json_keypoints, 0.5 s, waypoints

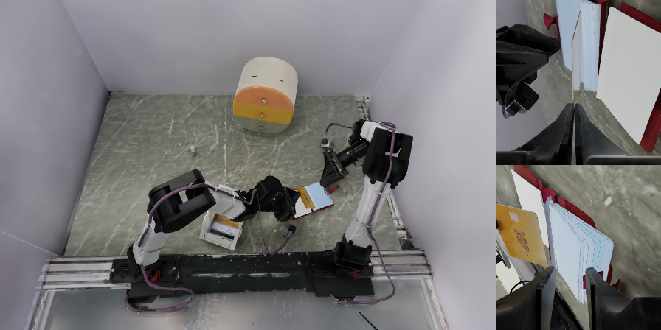R 287 -293 37, -25 75 -61, 20 -58 -79, 27. L 225 -186 57, 12 -89 -45, -15 43 -89, 0. Camera -175 35 938, 51 -5 -86, -3 -100 4
{"right": {"points": [317.1, -382.6, 110.3, 282.7, -279.2, 55.0, 291.8, -306.4, 18.1]}, "left": {"points": [210.3, -79.1, 110.5, 223.6, -181.1, 47.8, 226.5, -189.9, 66.0]}}

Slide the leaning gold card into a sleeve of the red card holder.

{"right": {"points": [316.9, -382.6, 110.7, 282.5, -278.9, 55.7, 291.8, -306.7, 18.2]}, "left": {"points": [212.7, -79.7, 102.6, 226.4, -182.0, 40.7, 229.2, -190.5, 58.5]}}
